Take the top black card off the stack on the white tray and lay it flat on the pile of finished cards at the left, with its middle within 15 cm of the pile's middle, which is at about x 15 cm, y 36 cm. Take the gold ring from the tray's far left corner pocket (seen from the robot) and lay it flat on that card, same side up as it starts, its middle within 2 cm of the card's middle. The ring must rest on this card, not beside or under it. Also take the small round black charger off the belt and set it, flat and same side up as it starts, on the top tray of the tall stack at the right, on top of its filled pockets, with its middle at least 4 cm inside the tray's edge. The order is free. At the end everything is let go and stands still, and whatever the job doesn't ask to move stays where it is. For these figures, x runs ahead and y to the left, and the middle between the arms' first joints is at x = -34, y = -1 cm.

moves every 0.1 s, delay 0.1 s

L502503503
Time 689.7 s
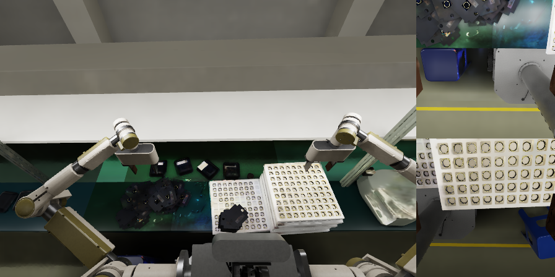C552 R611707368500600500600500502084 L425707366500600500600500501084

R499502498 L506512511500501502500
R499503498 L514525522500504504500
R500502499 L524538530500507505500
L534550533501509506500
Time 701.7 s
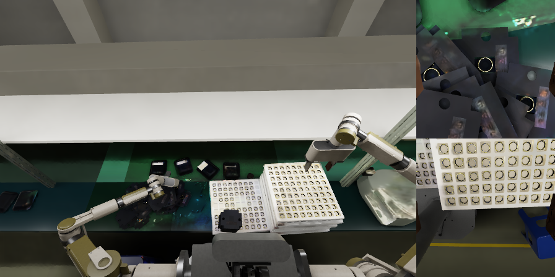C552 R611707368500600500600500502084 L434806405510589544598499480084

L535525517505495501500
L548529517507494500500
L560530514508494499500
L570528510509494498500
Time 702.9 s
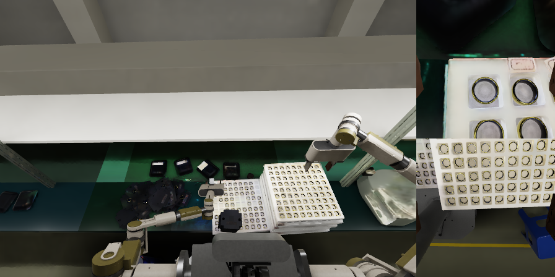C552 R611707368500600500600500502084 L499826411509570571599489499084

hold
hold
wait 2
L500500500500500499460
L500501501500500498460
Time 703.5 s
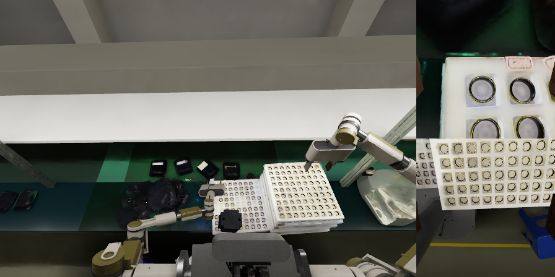C552 R611707368500600500600500502084 L500826411509570571599488499073

L499502501500500498460
L500502500500500498460
L500503501500500497469
L500503501500500497486
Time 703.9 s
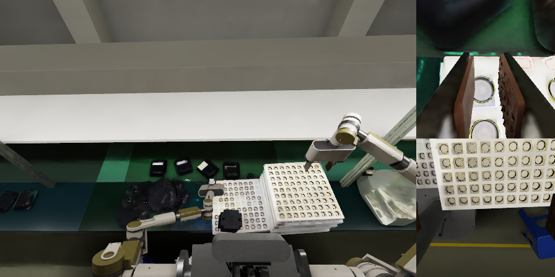C552 R611707368500600500600500502084 L500827411511570571599485499000

L499502501500499497500
L499502501
L499502501500500498500
L500502501500500497500
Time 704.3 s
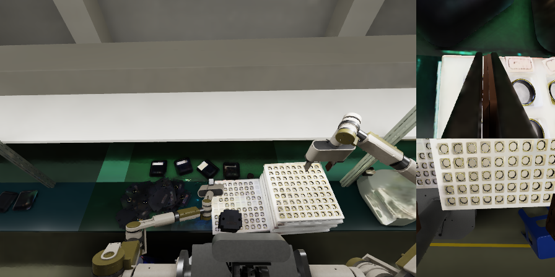C552 R611707368500600500600500502084 L500827412513569571598482500000

L500502501500500497500
L500502501500500497500
L500503501
L499503500500500497500
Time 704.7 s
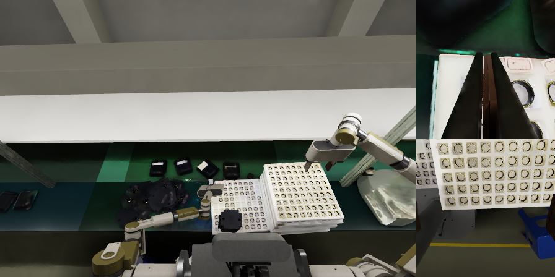C552 R611707368500600500600500502084 L500828412515569571598479500000

L500502500500500497500
L499502501500500498500
L500502501500500497500
L501502500500500497500
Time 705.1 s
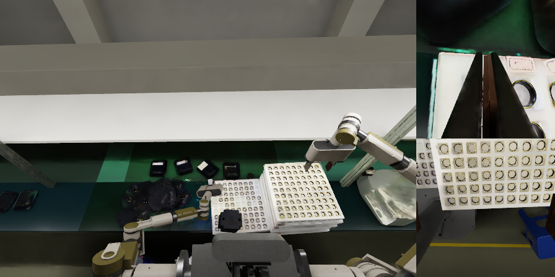C552 R611707368500600500600500502084 L500829412518568571597475500000

L500502501500500497500
L500502501
L499503500
L500503500
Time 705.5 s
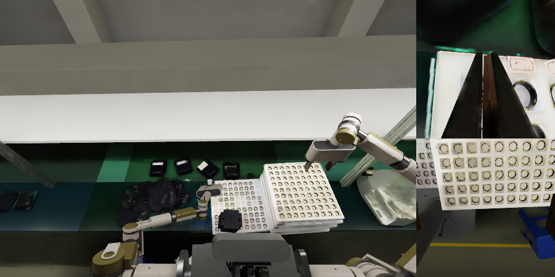C552 R611707368500600500600500502084 L500830413519568571596473500000

L500502500
L500502500
L499502500
L499502500500500501500
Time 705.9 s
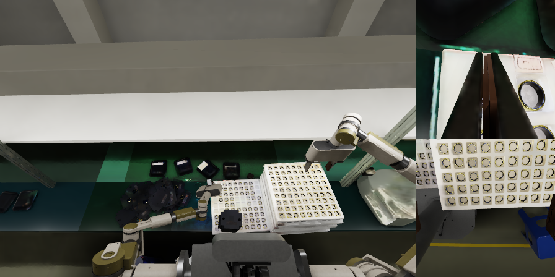C552 R611707368500600500600500502084 L499831413519568571596473500000

L499502500500500504500
L500501500500500506500
L501500500500500508500
L502501500500501510500
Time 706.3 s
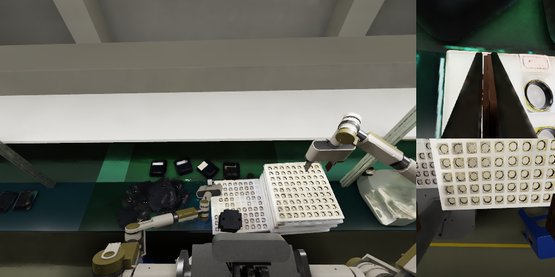C552 R611707368500600500600500502084 L498831413514569571598480500000

L503501500500501510500
L504501499500500509500
L504500499500500505500
L504500500500500503514
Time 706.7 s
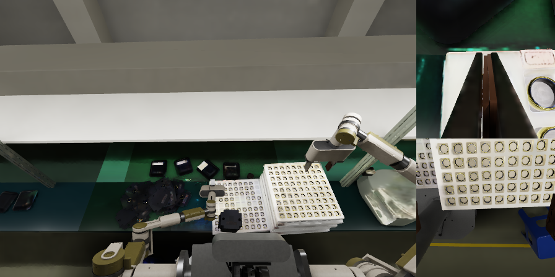C552 R611707368500600500600500502084 L499832413504570572600495500000

L502501500500500504508
L502501500500500502507
L501500500500500499507
L501500500499500499507
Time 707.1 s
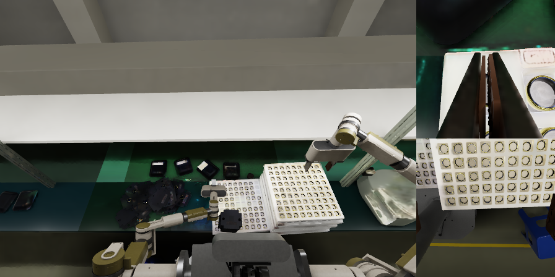C552 R611707368500600500600500502084 L499832413500570572600500500001

L501501500499501500507
L501500500500501500507
L500500500500500499507
L500498500500500499507
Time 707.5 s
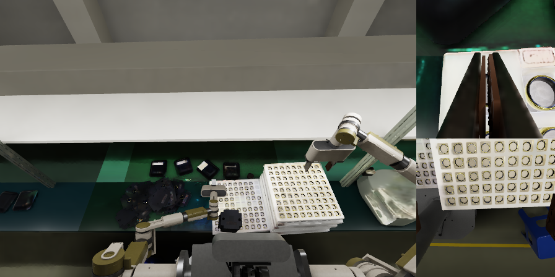C552 R611707368500600500600500502084 L499832413500570571600500500001

L500496500500500500507
L500492501500500500507
L500489501500500500507
L490479497500501499507
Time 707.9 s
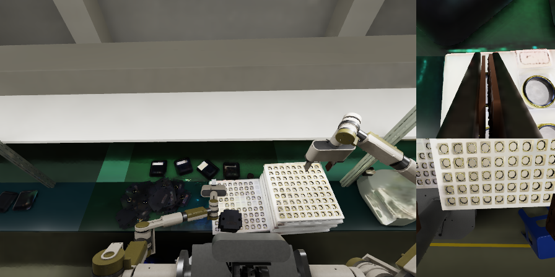C552 R611707368500600500600500502084 L499830412500570571600500500001

L480471494501501499507
L466469493501501500507
L460468491500501500507
L457469491500500500507
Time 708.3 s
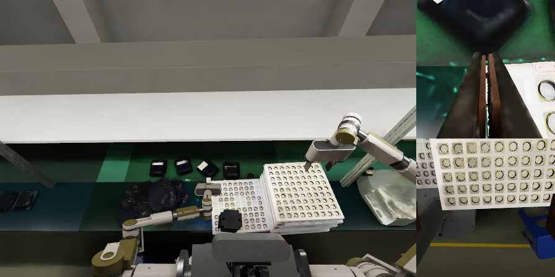C552 R611707368500600500600500502084 L489818409502570571600499499001

L458469490500500500507
L475482495500500500507
L493496500500500500507
L500500500500500500507
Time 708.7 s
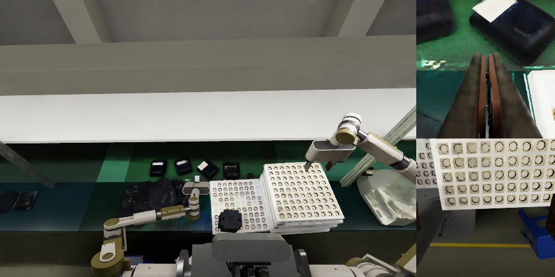C552 R611707368500600500600500502084 L475808407501570571600499500001

L500500500500500500507
L500500500500500500507
L501500500500500500507
L493503500500500500507
L472509500501499499507
L446517498501498499507
L425522492501498500507
